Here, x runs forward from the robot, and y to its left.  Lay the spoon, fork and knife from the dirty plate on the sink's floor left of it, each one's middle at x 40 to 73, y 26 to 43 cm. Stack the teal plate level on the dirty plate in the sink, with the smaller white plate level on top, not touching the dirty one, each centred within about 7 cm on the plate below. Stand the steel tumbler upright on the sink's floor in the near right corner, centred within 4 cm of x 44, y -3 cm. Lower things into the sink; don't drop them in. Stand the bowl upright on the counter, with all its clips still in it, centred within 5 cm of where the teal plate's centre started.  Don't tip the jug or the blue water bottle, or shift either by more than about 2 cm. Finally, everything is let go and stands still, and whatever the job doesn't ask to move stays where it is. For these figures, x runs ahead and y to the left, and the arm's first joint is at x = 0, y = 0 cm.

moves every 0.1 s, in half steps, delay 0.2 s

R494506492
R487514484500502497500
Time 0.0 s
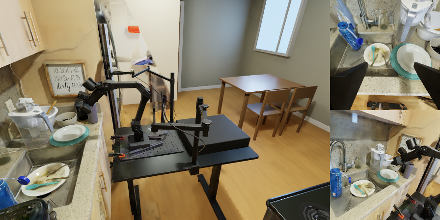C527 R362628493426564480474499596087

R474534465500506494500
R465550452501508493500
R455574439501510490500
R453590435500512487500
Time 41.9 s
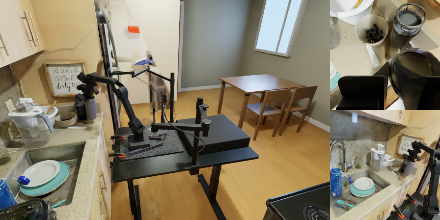C527 R339641565452585522541500591008

R502502374500472500493
R501500368500468500493
R501498365500466500493
R503498369500466500493
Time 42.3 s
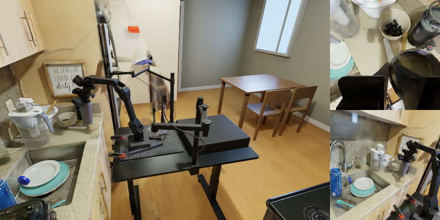C527 R339641542448585512525501597008

R501500368500468500493
R502500366499468502493
R501500368500466503493
R501504378500468500493
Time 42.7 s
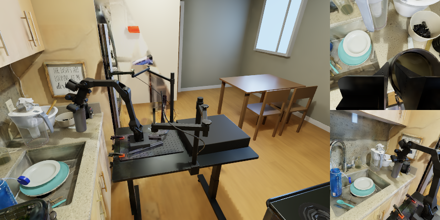C527 R340641515447585500501501600008

R501510386500472500493
R499530411500478500493
R498548431500484500493
R498568456500490500493
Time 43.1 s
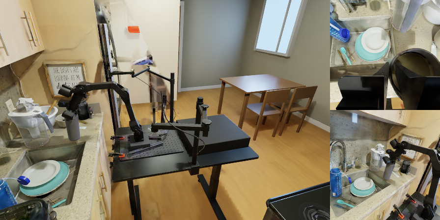C527 R340642491448584489480501598008

R498582472500492500493
R497594487
R495600496
R496604499
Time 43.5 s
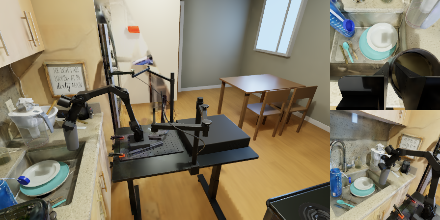C527 R340657483449585485473501596008

R496604499
R496600502
R497596500
R498574499
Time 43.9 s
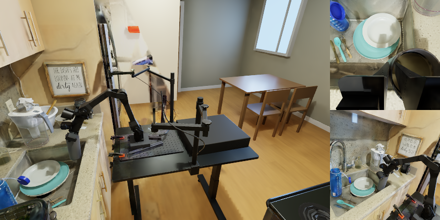C527 R340677483449585485473501596008

R498552499
R497534500
R498528499
R502516501500500500523
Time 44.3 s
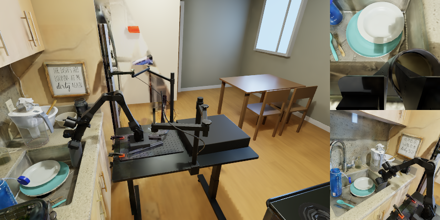C527 R340691483449584485473501596008

R500504500500500500523
R500500500500500500520
hold
hold
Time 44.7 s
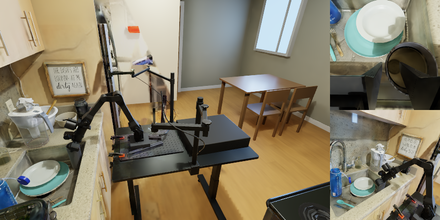C527 R340693483448584485473501596032

R502504501
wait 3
R503488500
R506474502
R505440507
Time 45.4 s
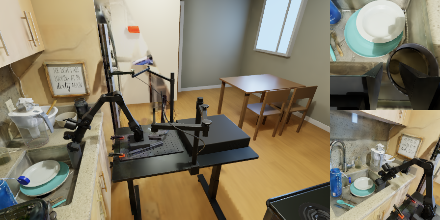C527 R340693483448584485473501596029

R502414510500502503500
R477412546505506507500
R453418581509510511500
R437436606509510511500
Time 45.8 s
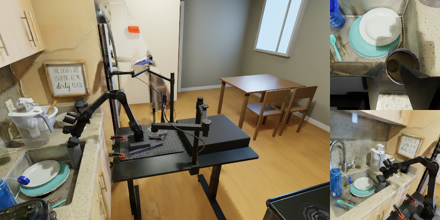C527 R340681485447584485474500596029

R432448613509510511500
R428464611509508511500
R426470613511510509500
R423476613509510508505
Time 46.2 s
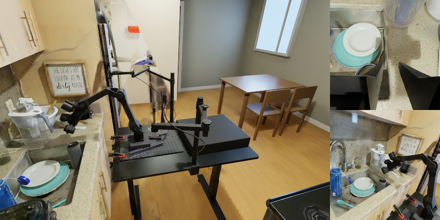C527 R327669506441580495481492598029

R423480613508508509505
R421488614508508509500
R419496609508508509500
R423504595508508509500
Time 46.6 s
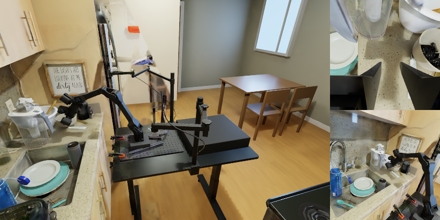C527 R311665528436577503487486598034

R431512583506506508500
R451514553505504504500
R469512531
R484506513
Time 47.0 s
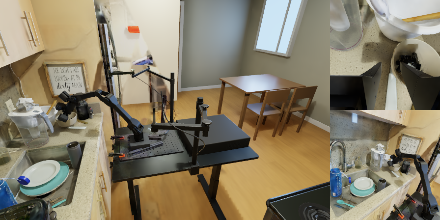C527 R297667546432573510493481598034

R495502506
hold
hold
hold
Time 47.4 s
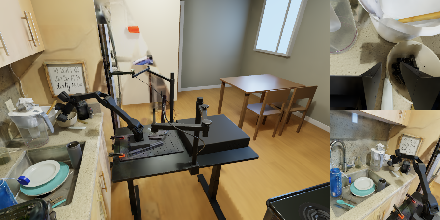C527 R294669549432573510493480598034

hold
R494508500500500503500
R492522501
R485540503
R480556502
R483548504
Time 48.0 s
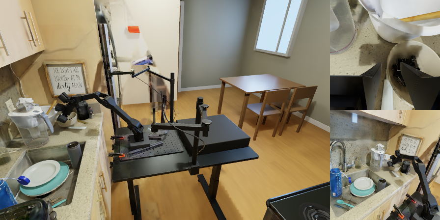C527 R293672549431572510494480598034

R489532504
R496514502502500501466
R497504500502500501466
R500500500500502500482
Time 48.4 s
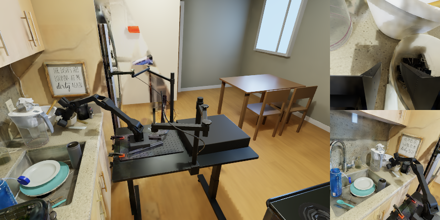C527 R291680549431572510493480598027

R500498500500500500495
R500500500500500500495
R500500500500500500495
hold
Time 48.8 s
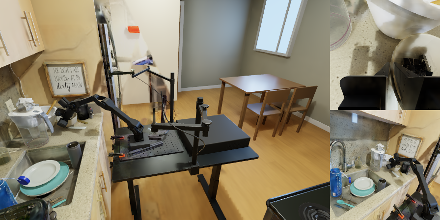C527 R290681550431572510494480598006

hold
R498492499
R500482497
R507478488
R513474475
R513478475
R510482479
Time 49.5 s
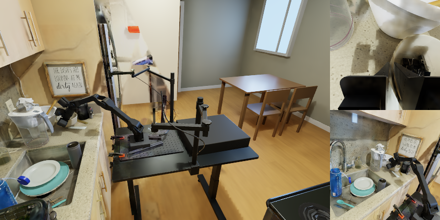C527 R292679548433573510493480598006

R505488491
R502490501
R497490500
R499492502
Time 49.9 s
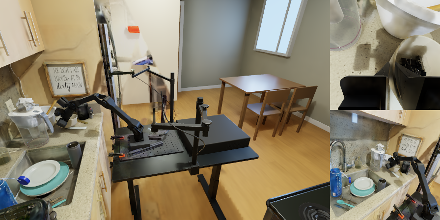C527 R294678544433573510493481598006

R499492502
R497492500
R499492502
R500494500
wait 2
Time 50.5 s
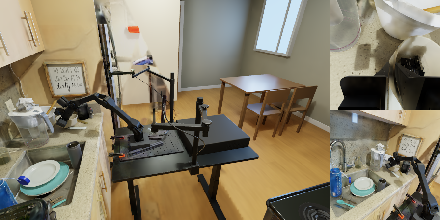C527 R293677544432573510493480598006

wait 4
R510500498505500497495
R519498493512500495495
R534492484516500493495
R543484473519496493495
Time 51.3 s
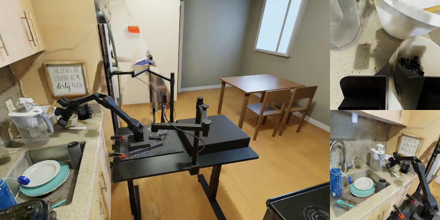C527 R295677544433573512493478597006

R550478456515492494495
R552474444511488496495
R552484426507484498495
R553496412503484500495
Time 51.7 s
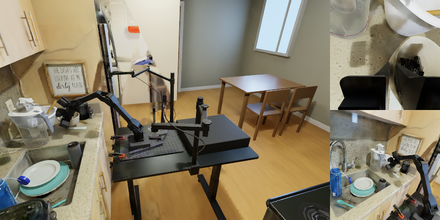C527 R304673537435574517488468594006

R553506406500484500495
R552506403500484500495
R541512417500488500495
R532518428500492500495
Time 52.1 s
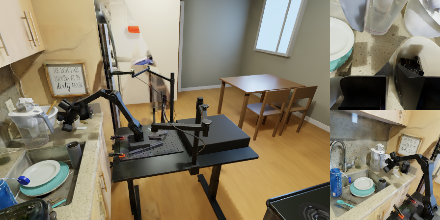C527 R314672520434575511477466591006

R517520452
R509516471
R502506488
R500504497
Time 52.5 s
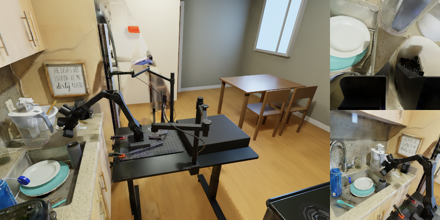C527 R320674506434574507472466590006

hold
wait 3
R500508500
R500514500
R502524501
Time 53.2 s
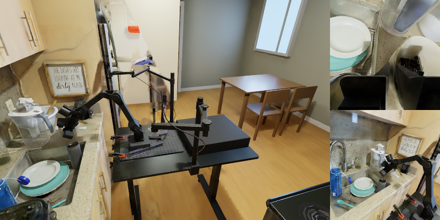C527 R320675506433574508472466590006

R500530500
R500526500
R500518500
R499508502500500500525
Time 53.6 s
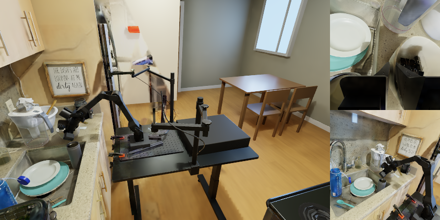C527 R320680506433574508472466590006

R500504503500500500525
R501504498500500500521
R503506500
R504508498
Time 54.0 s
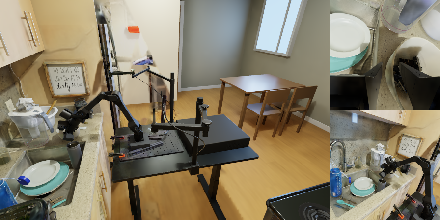C527 R319680506432573508473465590031

R503508500
R501504498
hold
hold
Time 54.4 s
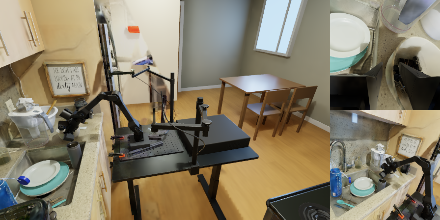C527 R320680506432573508473465590029

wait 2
R503488500
R507474501
R516444500
R523420498
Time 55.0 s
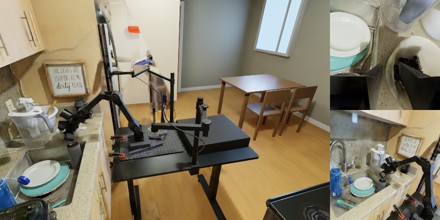C527 R320679506433574508473465590029

R546408494487502500508
R566408493476502501508
R570430494475504502523
R560448493476504504518
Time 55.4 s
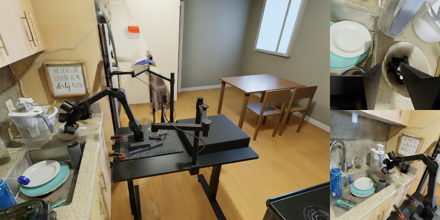C527 R327664505433574505474469591036

R555460494479504503528
R555464494479502500516
R562462492477502502520
R569458492475504502508
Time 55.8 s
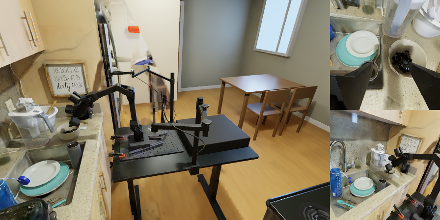C527 R338653504431572495477485596072

R555466491480502502506
R535474493487502500500
R517488496
R507496498
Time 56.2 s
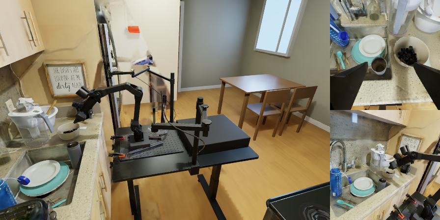C527 R349645502430570486479499598085

hold
hold
hold
hold
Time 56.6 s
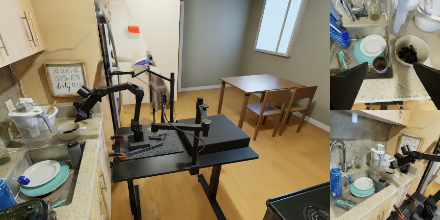C527 R351644502430570486480500598085

hold
hold
hold
hold
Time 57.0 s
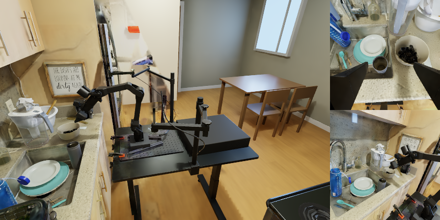C527 R351644502430570486480500598085

hold
hold
hold
hold
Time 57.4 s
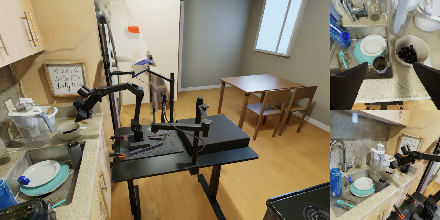C527 R351644502430570485480500598085

done
